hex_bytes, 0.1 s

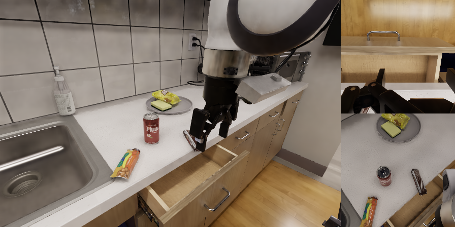R 107 236 338, -1 100 -1, -75 -2 -67, 87. Camera 545, 1 42 91, 100 -2 0

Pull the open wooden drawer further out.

7B57D186A802800819000
